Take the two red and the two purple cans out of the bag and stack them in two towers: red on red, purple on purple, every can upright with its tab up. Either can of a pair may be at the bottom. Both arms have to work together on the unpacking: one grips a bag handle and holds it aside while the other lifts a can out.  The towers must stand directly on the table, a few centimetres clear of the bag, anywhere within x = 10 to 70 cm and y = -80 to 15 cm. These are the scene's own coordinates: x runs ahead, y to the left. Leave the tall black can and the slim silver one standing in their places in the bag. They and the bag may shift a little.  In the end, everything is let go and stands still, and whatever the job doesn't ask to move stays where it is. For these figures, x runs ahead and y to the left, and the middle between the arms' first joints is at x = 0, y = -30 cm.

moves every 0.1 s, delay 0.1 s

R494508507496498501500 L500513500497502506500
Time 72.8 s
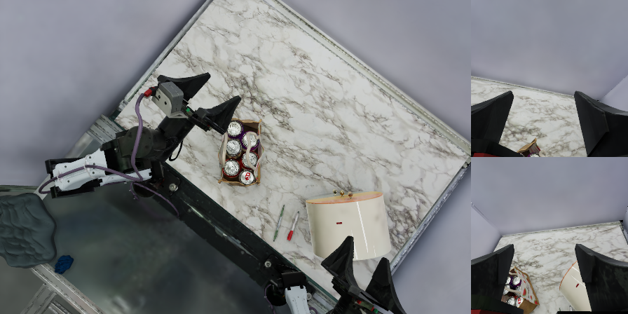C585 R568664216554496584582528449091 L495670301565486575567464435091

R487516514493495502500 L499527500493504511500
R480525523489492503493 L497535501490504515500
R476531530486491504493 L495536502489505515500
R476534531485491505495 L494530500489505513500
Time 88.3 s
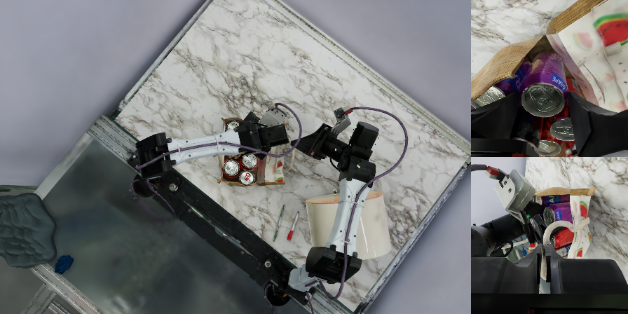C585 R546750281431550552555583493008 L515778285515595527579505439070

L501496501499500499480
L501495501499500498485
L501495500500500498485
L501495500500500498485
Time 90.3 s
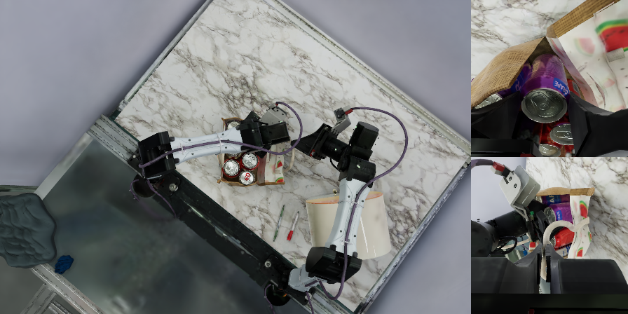C585 R546750281431551552555583492008 L516779285514595526580505440066

hold
hold
hold
hold
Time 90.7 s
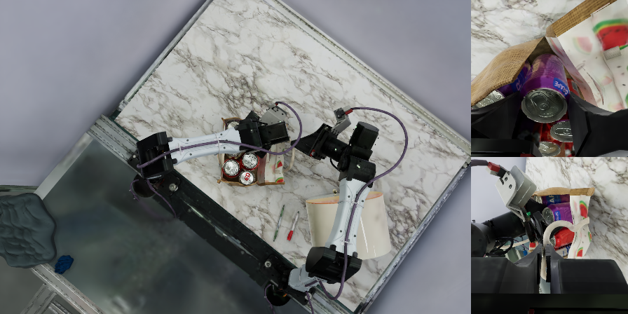C585 R546750281431551552555583492008 L516778285516595526580504440066

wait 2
L494491498499500504490
L487480496498500507490
L485460496498501508490
L482446495498501508490
L481435495499501508490
L480432496499501508490
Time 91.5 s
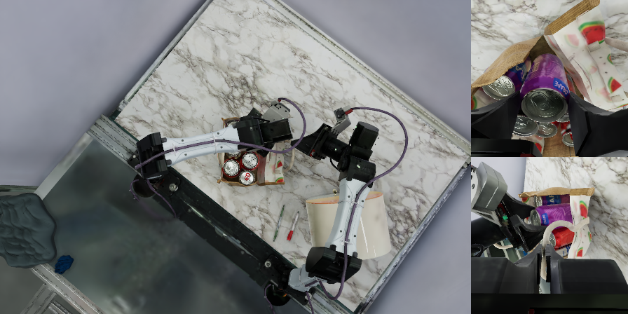C585 R546750281431551552555583492008 L517765285518595526579501439066

L479432496500503504490
L479437496501504501490
L472451506502508502490
L467457516503511501490
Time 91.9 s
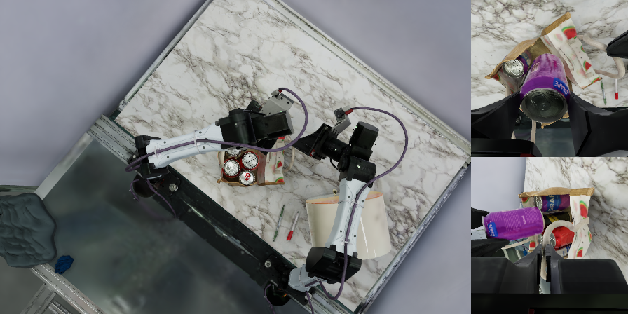C585 R546750281431551552555583492008 L517739285529592527578494438066

L463474529503512504490
L459486537503511505490
L459494537503512506490
L470498523502511506490
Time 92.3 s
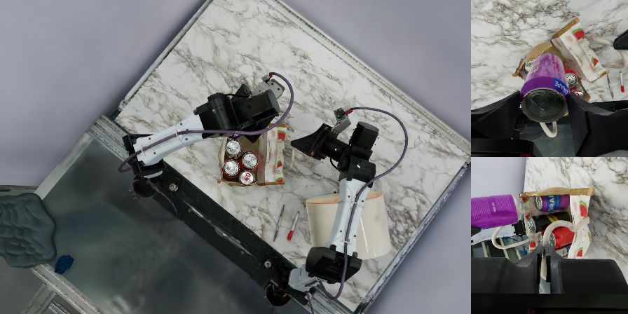C585 R546750281431551552555583492008 L509730294532590528574494433066

L469504518500511507490
L468508517499511508490
L461509520498510509490
L466507518499508507490
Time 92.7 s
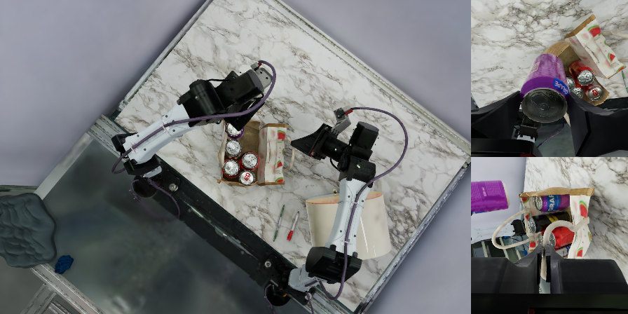C585 R546750281431551552555583492008 L501729302532591527569497428066

L464505516499508506490
L462505512498510506490
L458506514497511506490
L465506512498509506490
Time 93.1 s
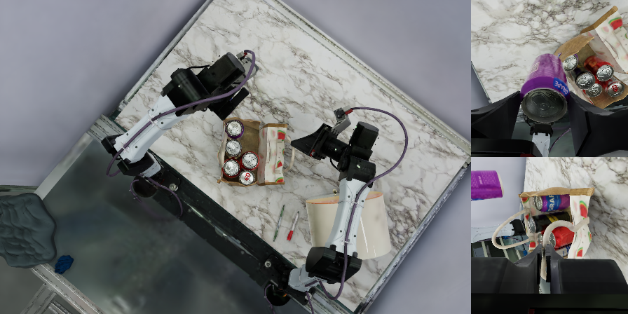C585 R546750281431551552555583492008 L491728309531591527567499426066

L465509512498509506490
L466511511498511505490
L461512514497511504490
L469510513498509503490
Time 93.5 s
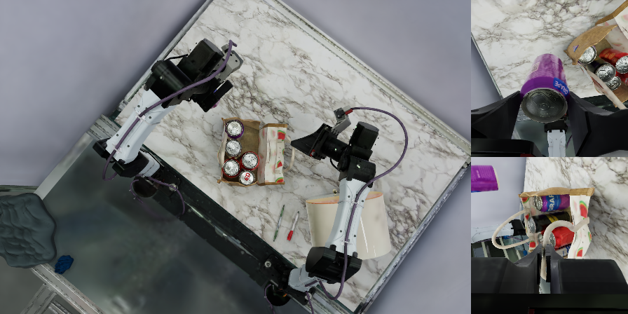C585 R546750281431551552555583492008 L480729314530592526563501423066

L473514515499509503490
L477521516499510502490
L474527520499510501490
L478523519499507501490
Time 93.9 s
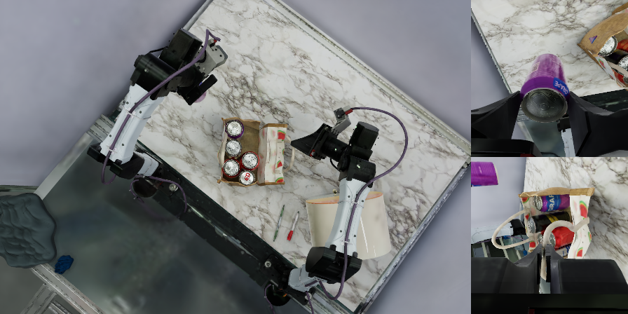C585 R546750281431551552555583492008 L470732320529592525560502420066

L485528517501507500490
L493534513502508499490
L494544511501508499490
L495534510501506499490
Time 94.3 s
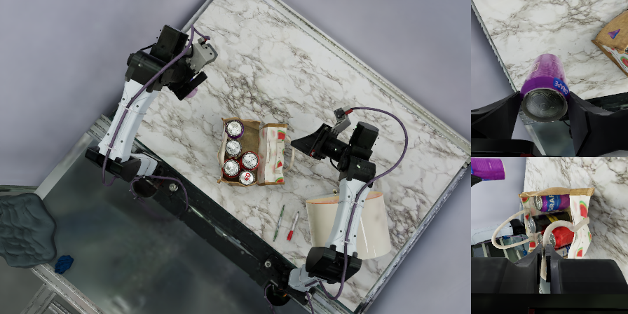C585 R546750281431551552555583492008 L463741324528593525558504419066

L497534511501505499490
L499537508501505498490
L497545504500505499490
L497537501499504499490
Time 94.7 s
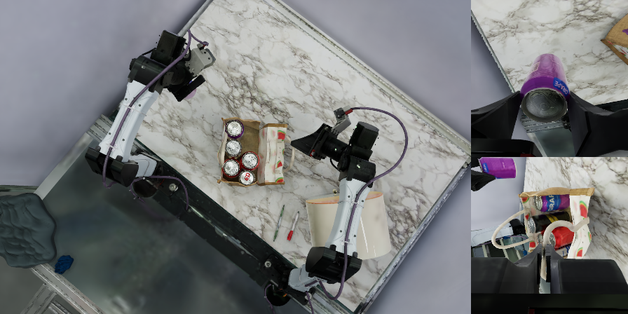C585 R546750281431551552555583492008 L461752326529593524556505417066

L498536501498503500490
L500536501
L500533499498502499490
L499533496496501500490
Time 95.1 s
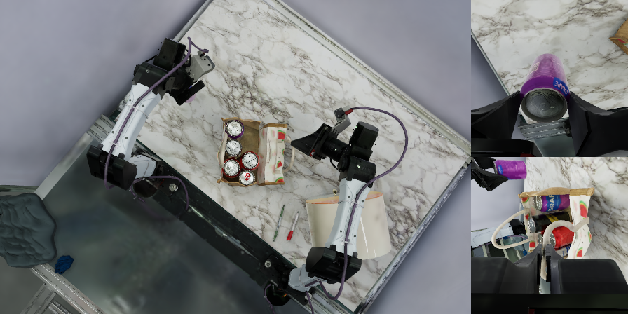C585 R546750281431551552555583492008 L460763326528593523555504416066

L499528497497501499490
L500526497497501499490
L499525495496501500490
L499521494496501500490
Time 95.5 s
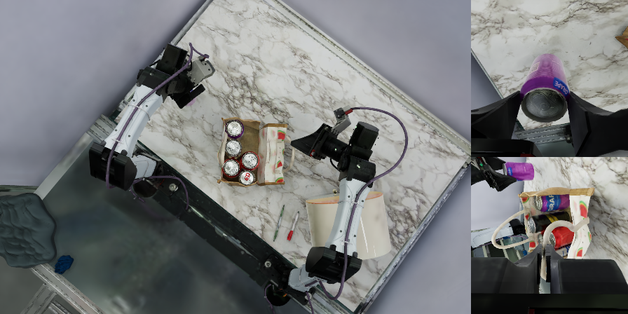C585 R546750281431551552555583492008 L459770325528593522555504416066

L499519495496501500490
L499516494496501500490
L499515493495501500490
L499516493495501500490
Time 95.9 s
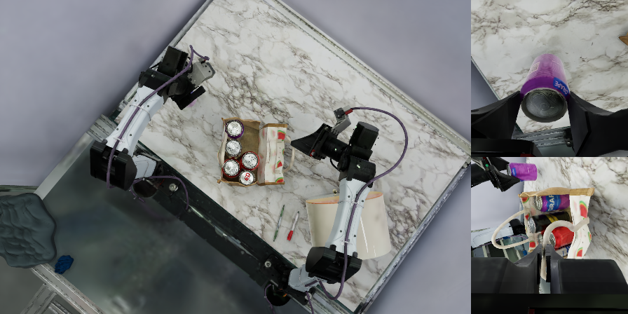C585 R546750281431551552555583492008 L459773325528593522555504416066

L499515493495501500490
L498516491494501500490
L498517490494501501490
L498516490494501501490
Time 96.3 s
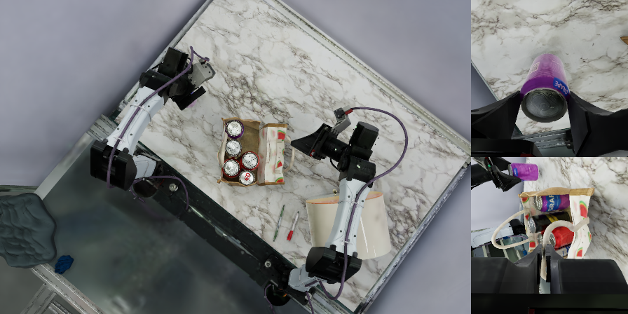C585 R546750281431551552555583492008 L459775325528593522555504416066

L498515491494501501490
L498512492494501501490
L498511493495501500490
L498511492495501501490
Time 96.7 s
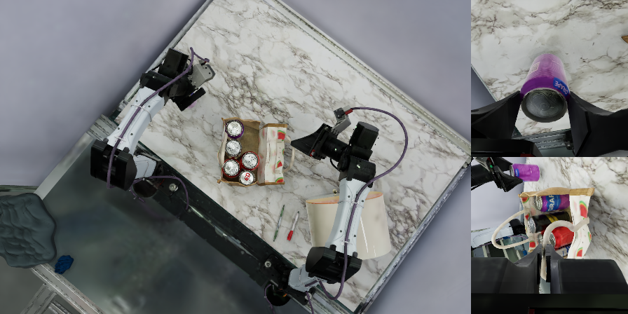C585 R546750281431551552555583492008 L459776325528593522555503416066

L498511492494501501490
L498510492495501501490
L499507494495501500490
L498507495496501501490
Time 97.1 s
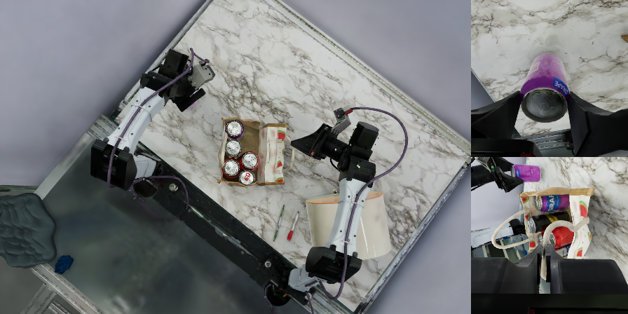C585 R546750281431551552555583492008 L459777324528594521555502416066

L498505496496501501490
L499503496
L499501497
L500499498
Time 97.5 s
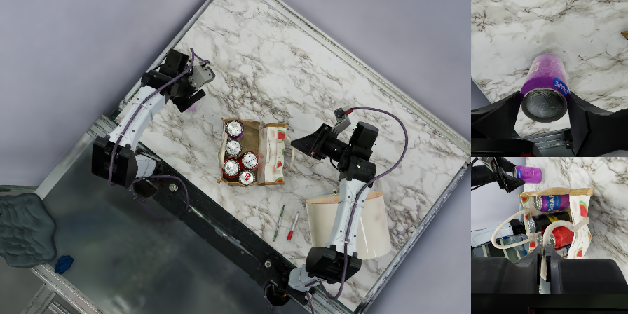C585 R546750281431551552555583492008 L458778323528594517554500416066

hold
hold
hold
hold
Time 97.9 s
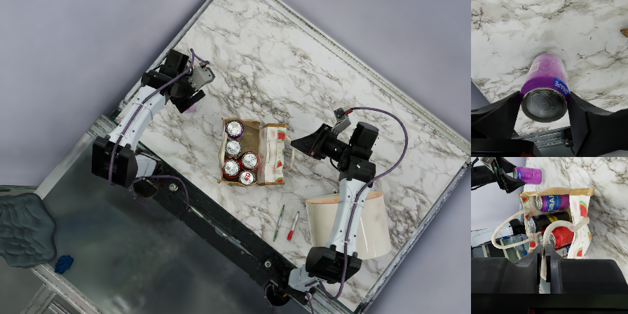C585 R546750281431551552555583492008 L458779322527595516554499416066

L501499502
L500499499500500500515
L498500496499500501515
L496488492497499501513
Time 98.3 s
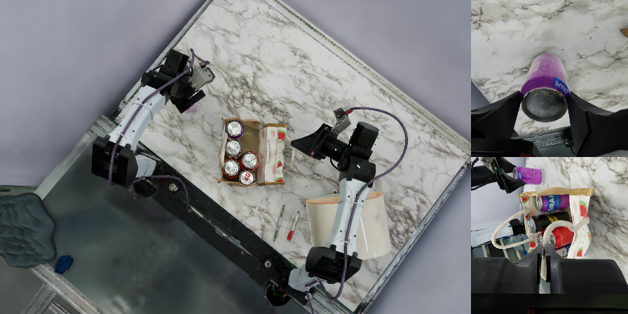C585 R546750281431551552555583492008 L458779322527595516554499416073

L494476487495499502500
L496453487495496503500
L498437488496494502500
L511432485498488502500
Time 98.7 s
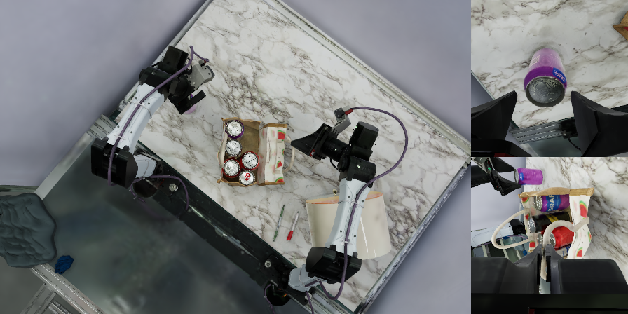C585 R546750281431551552555583492008 L458771322527595515554498416080

L520436480499483502500
L529457472498481503500
L530474472498480503500
L529488476498478504500
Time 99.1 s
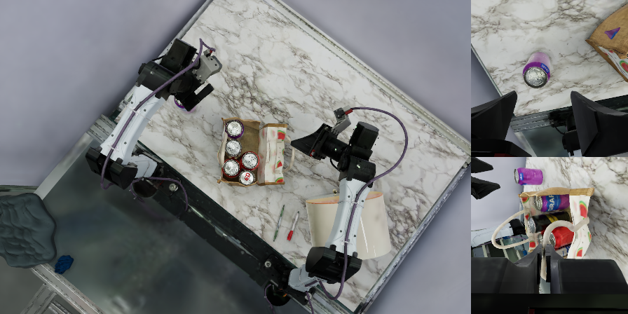C585 R546750281431551552555583492008 L468751318529594520560498420080

L518494485499481504500
L521496488501481503500
L524500488501482503500
L531502484502482503500
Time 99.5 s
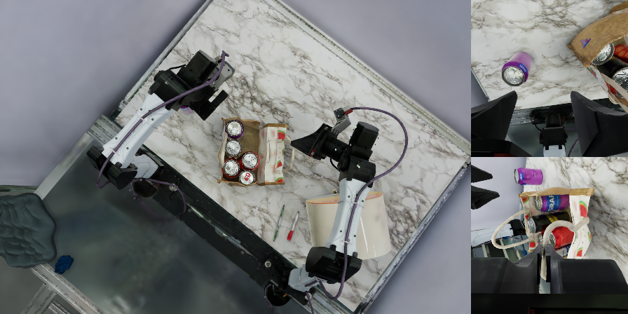C585 R546750281431551552555583492008 L477748311526594521569497427080

L526501488502485502500
L526501489502485502500
L527500490503485502500
L534499487504486502500
